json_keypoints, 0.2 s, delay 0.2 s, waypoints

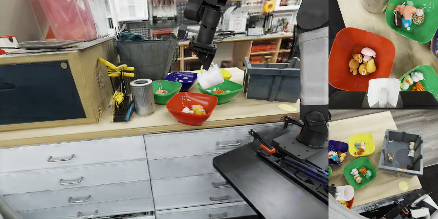R 339 153 221, 28 12 -95, 80 -57 17, 10. Camera -182 564 386, 82 -33 -48, -41 -91 -6
{"arm": {"points": [305.2, 138.6, 335.5, 327.2, 161.5, 218.9, 351.1, 144.6, 223.8]}}

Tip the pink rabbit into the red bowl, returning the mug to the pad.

{"arm": {"points": [283.2, 106.6, 330.7, 297.1, 107.4, 211.1, 314.3, 97.8, 214.7]}}
